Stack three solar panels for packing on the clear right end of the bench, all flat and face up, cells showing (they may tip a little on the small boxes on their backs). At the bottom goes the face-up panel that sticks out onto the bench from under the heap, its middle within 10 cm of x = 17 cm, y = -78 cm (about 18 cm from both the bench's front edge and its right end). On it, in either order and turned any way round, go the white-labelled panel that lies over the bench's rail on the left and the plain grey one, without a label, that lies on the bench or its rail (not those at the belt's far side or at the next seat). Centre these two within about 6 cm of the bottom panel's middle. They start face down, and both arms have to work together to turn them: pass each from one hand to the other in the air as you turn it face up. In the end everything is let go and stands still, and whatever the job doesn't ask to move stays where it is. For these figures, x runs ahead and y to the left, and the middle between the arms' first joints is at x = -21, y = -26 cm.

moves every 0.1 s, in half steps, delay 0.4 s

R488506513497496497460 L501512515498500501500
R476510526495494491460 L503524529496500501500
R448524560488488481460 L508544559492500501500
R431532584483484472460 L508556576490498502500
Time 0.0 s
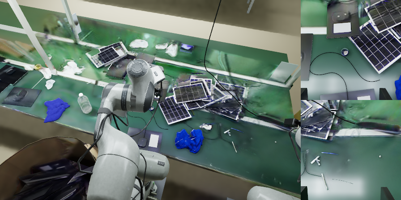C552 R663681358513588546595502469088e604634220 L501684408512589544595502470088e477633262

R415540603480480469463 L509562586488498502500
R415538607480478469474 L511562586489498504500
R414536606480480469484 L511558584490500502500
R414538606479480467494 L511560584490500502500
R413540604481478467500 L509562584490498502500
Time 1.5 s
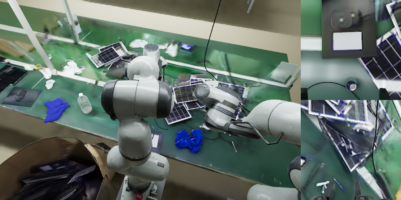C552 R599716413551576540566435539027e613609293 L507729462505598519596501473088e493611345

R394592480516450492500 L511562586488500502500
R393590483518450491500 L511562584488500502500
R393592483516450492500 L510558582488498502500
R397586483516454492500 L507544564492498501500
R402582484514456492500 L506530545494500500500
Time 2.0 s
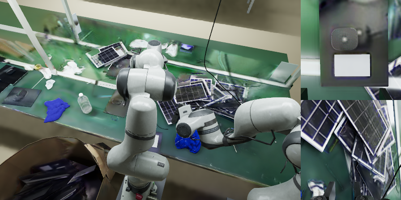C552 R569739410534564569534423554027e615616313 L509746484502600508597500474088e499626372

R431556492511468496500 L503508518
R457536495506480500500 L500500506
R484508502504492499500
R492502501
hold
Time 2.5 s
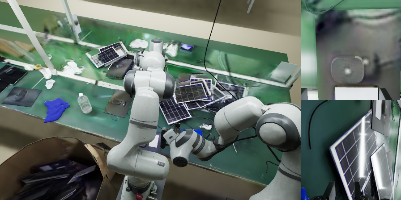C552 R543762404505552585504415552027e609630333 L511758499500600501597500474088e502645388

hold
hold
hold
hold
hold
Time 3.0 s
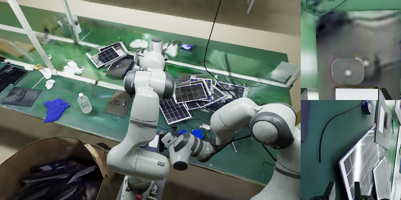C552 R539765404500550587500413550027e607634336 L511758500500600500597500474088e502647389

hold
R501510513 L500514500498500501500
R499520526 L502528499
R498530539500498500500 L501554502496498500500
R499532541 L501568504493498498500
R498524533 L500560506495500498500
R496524536498496501500 L500554506497500499500
R496526540 L501554502
R500524545 L503552501
R497518537 L503542503
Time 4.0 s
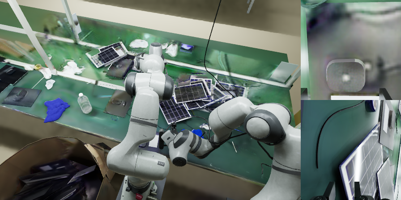C552 R540771412500550587500413550027e607640341 L511770499501600496597498475088e502653393

R494508528 L501512504500500500460
R498510524 L499500503498500501460
R501510513 L499498503498500501460
R501510504 L499502503500500500460
R501506497507500502473 L499504503500500500460
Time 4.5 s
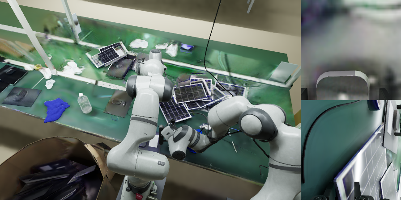C552 R539775421499550586499414550027e607646345 L512781498501600495597498475087e502660396

R502504495515500501473 L501504502500500500460
R501502497513500501477 L493494505500500500460
R501506497503500501483 L487486505
R503510486496500501485 L483460506
R503508475496500501485 L484434504
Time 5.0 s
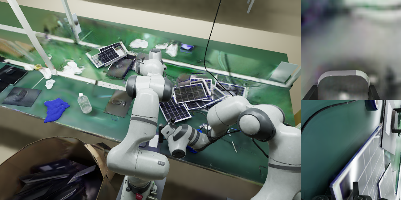C552 R539776423499547588499412547020e606647346 L511781499501600494597497475065e502660396

R504508466498500501485 L492418497499500496490
R504506460 L495424487496500491490
R502506461 L496430484497500486490
R502508471 L496456491499500492490
R502502467 L497456482496500484490
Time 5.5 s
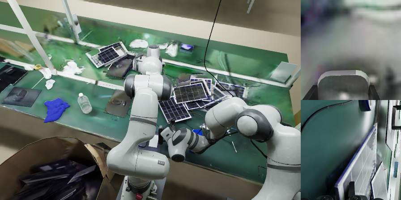C552 R539774422499542591499409542015e605648346 L509772500502600495597497475065e500657395

R501496457499500503490 L499452470492500473490
R501496459 L489450476493500477490
R503486456 L486446475493502477490
R502476454500500500490 L505450468492502469490
R504460443 L497438463489500461490
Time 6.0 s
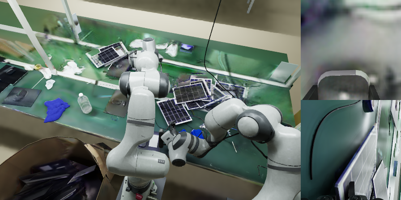C552 R539774416499542591499409542014e604645344 L509758496514599491596484476065e495648391

R503454441498500501490 L479430461490500463490
R505448447492500501489 L492434462491500465490
R505444447490500502490 L502438465491500465490
R505446457498500501491 L498452473493500475490
R504456471506500500493 L494470485496500484490
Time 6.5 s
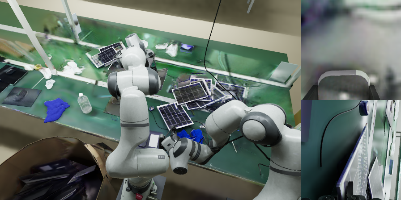C552 R539767405499540591499409540011e603638338 L505744488541590484587456478065e485642387

R503470480509500501494 L503482492499502492490
R504468488509500501495 L506484493499502492490
R502468489507500502495 L498484494498500494490
R502478493 L496488495
R503482497506500500495 L501492497
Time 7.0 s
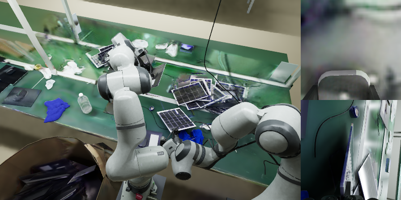C552 R539755395498541591499409541005e604626327 L505733481560577479575436481065e477639384

R503482497506500500495 L504494499
R502478493506500500495 L502494499
R500478494506500500495 L500494500
R502478495508500499495 L500496500
R502482495506500500495
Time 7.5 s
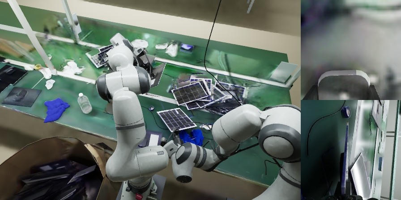C552 R540751394498537593499407537005e604624323 L504732481562575479573434481065e476639384

R501486497
R500490500
R500494500
R500496500
R500496500
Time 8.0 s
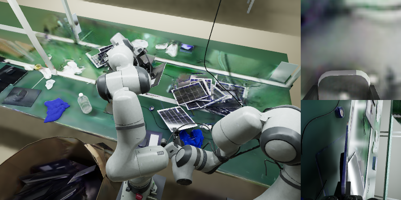C552 R540747392498534594499406534005e603622321 L504731481562575479573434481065e476639384

R500496500
R500496500
R502496499
hold
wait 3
R517496500500508500495
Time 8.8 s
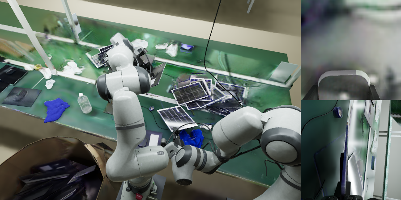C552 R540746392498533594499406533005e603622321 L504731481562575479573434481065e476639384

R535494497502516499495
R576488492504536499495
R604484486506550498495
R621478482507558495495
R620478482505556496495
R625482485505558496495
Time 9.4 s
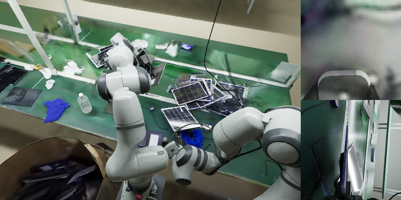C552 R546745392508532594502405532005e603621320 L504731481562575479573434481065e476639384

R624482487505560496495
R626488482503560497495
R627494479502558499495
R631502478502554499495
R631504478501552497495
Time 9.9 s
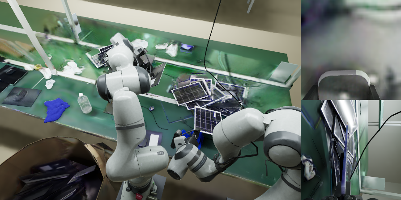C552 R579740388555526579514404522005e603620318 L504731481562575479573434481065e476639384

R627512473502550499495
R627516473502550499495
R626526471501546502495
R624528472499544503495
R624530472499540503495
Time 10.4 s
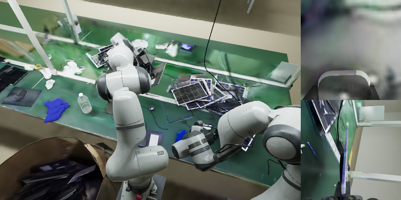C552 R613739382588524542522403510005e608621322 L504731481562575479573434481065e476639384

R624530472499542503495
R624532472499542503495
R622532473499542503495
R622530473499540503495
R622532471499542503495
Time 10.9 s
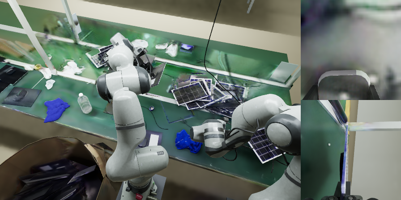C552 R651746373597525498525403498005e619624327 L504731481562575479573434481065e476639384

R610536475499536503495
R595542479499530503495
R560548484498514501495
R538550488
R513548495503498507517
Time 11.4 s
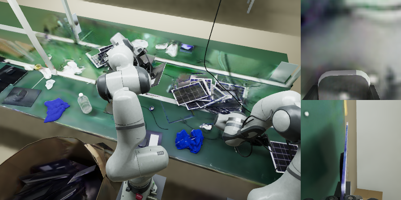C552 R681753365590527465525404489005e631629333 L504731481562575479573434481065e476639384

R504542500508500516517
R503538503512502521515
R501534497510500522505
R497538497510498522500 L515500488498500494490
R499536498510500522500 L529502476499500492490
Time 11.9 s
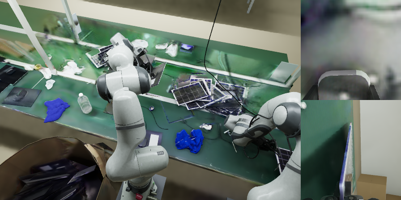C552 R692766362584534457530406485016e639635338 L504731481562575479573434481065e476639384

R476520511505500513500 L562506449498500484490
R452506525 L586506429497498480490
R431472533501492504500 L603508416494498474490
R436452529502486506500 L603510416495500476490
R447414518506482517514 L603510416494500474490
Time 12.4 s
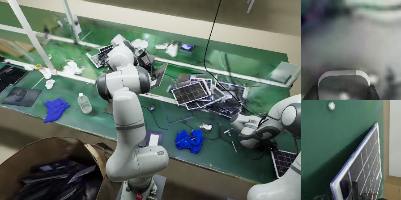C552 R692773363577551461545414477022e642632333 L509731477566572477570430482065e477638383

R444394517509478524514 L603510416494498474490
R430388525511486530511 L603510416494498474490
R418402527510496532500 L602510414495498476490
R411416536507500536500 L603508416495498476490
R414412537509500535500 L605508415494498474490
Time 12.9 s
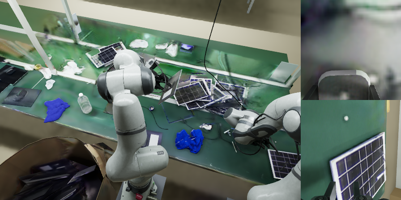C552 R676761371576558472555419480030e635623324 L536733456580553473552415487065e480629376

R413408535509500535500 L603510416494500474490
R409410537509500535500 L603510418494500474490
R410412539509502535500 L603512418495498476490
R412410538509500535500 L603510418495498476490
R405418543509500535500 L597510418495500476490
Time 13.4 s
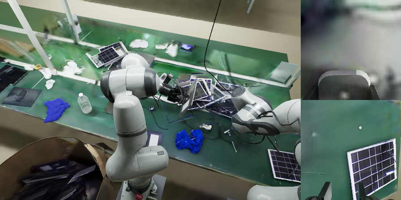C552 R655734380557580483576440475036e622609296 L564735434591530471530405493065e484627374

R396428546509500535500 L593510424495500476490
R390448553508500533500 L565508447495498482490
R387458558508500531500 L542504465498500490490
R388474560507500529500 L514500486
R390482559506500528500 L503500492
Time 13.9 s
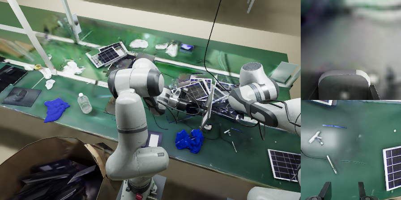C552 R631710390529595491590469470036e617607284 L591737413595507470507400499064e489631378

R422490543505500519500
R451494529505500513500
R482498513502502506500
R492500507
R500502504
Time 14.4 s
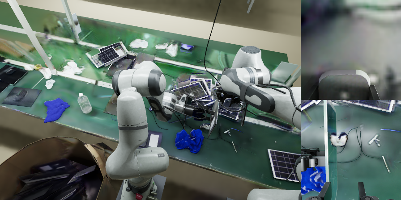C552 R602701404504600498595496470036e618608289 L599737407595500470500400500064e491635382

R500502506
R500502506
R501502504
R501500502
hold
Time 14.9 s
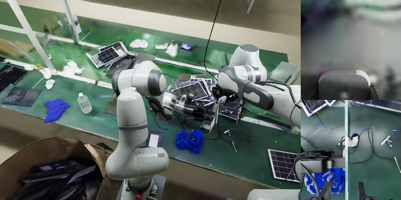C552 R598701406500600499595500469036e618608291 L599738406595500470500400500064e491635382

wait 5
R500514500
R500530500
R500562500
R503582501
R501570502500500500464
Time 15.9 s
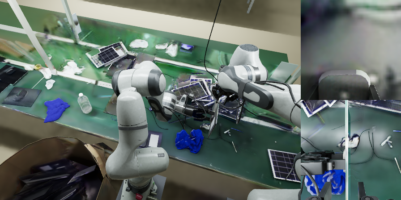C552 R598701406500600499595500469036e618608292 L599738406595500470500400500064e491635382

R501546502500502500464
R498512501500502500468
R500504500500500500478
R498500501500500500488
R500500500500500500495
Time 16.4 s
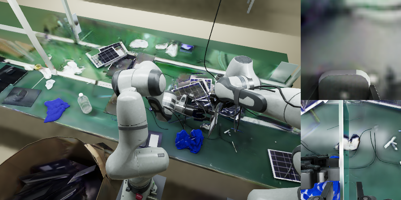C552 R598716406500600499595500469027e619609296 L599738406595500470500400500064e491635382

R500500500500500500495 L501500502498498501523
R500500500500500500495 L501500502498498501523
R516506492498500494495 L483496506500500500523
R534512483498500488495 L468494510500500500517
R569526461493500475495 L426488524500500506508
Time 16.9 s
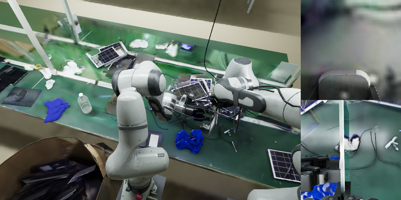C552 R598717406500600499595500468005e619609296 L599738406595500470500400500064e490635382

R592532444489500466495 L399484532502500512500
R609538433487500460495 L381480541508502527500
R612538436489498459495 L383484540512502536500
R614540435488498457495 L385486542512500543500
R612540436488500457495 L385488542512500543500
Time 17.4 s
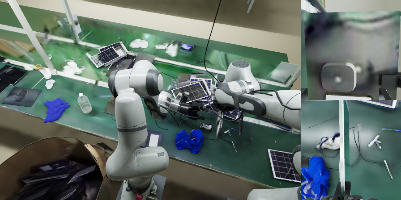C552 R608722401513599495594486469005e619609295 L588736410596503471503400499088e488631378

R611540436488500457495 L380492544512500543500
R613542438488500457495 L380492546511500541500
R613542438486500458495 L380496546511500541500
R611540438487500460495 L380502546511502541500
R612540440488498457495 L383508547511502539500
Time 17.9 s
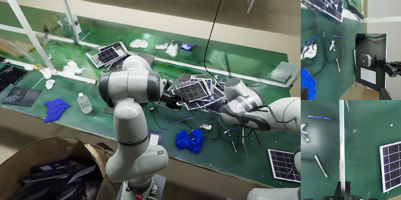C552 R638732383549586483581448473005e620609295 L556732422588539473537408488088e486618361

R613542438488498457495 L383512547510500537500
R608540440487500460495 L380520546509500535500
R603538446488500462495 L380522546509500535500
R574524463491498471495 L384528549508500533500
R546516476495498481495 L384534549510500532500
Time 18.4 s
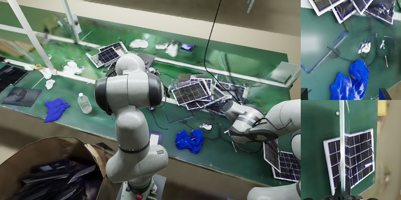C552 R668743365577558475555419482005e625612306 L524732435568571479567429479088e485613352

R517498494499500492495 L383542547510500531500
R506494500 L385544546509500529500
L387546547506500528500
L386546548507500529500
L386544548509500529500
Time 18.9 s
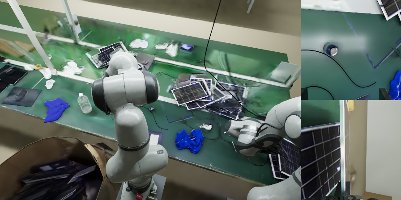C552 R687751354589535471533406489005e632619320 L492739447542590487586456473088e482615355

L387544547509500529500
L393544545508500527500
L397542546508500527500
L427530532505500519500
L454518520502500512500
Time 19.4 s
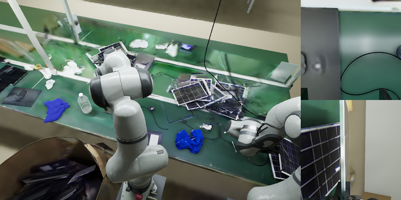C552 R687751354589534471533406489005e632620321 L458751460515599496594484471088e477621365

L485506510
L496502506
hold
hold
hold
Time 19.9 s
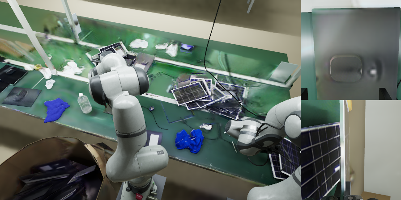C552 R687751354589534471532406490005e632620321 L441757466501600500595499470088e474627372

hold
hold
hold
R512512498499500498495 L500514500
R525524497498500494495 L500528500
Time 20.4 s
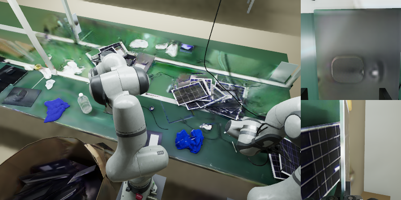C552 R687751354589534471532406490005e632621322 L441758467500600500595500470088e474628373

R551554498498500488495 L501562502
R568574500495500482495 L503586501501498502500
R552576502496500491515 L503586503
R521566505499500498515 L501570504
R498538507508498514513 L497540503
R496534501509498524500 L498530501
R487524501507500525500 L501516502502500499460
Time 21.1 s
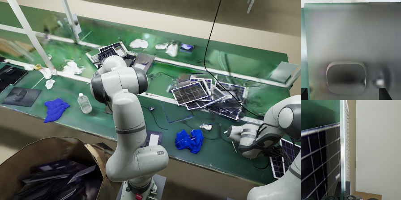C552 R699764352592524469523403493006e638629332 L441775466499600500596501471088e473633378

R472512506505500518500 L503504501502500499460
R444488517506498515500 L503496501499500498460
R435462516506500517500 L503496497499500498460
R438416517510500531516 L499500498500500500460
R439398519512500543516 L497502499500500500460
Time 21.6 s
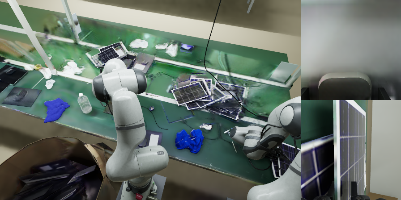C552 R698771354588539471537408488020e640630332 L441782467499600500596501471080e472639383

R432398530513500540513 L497492499500500500460
R418414538510500532500 L497482499
R403434548507500529500 L499454498
R410426549508502531500 L503430497
R415420547508500531500 L525404488496500491490
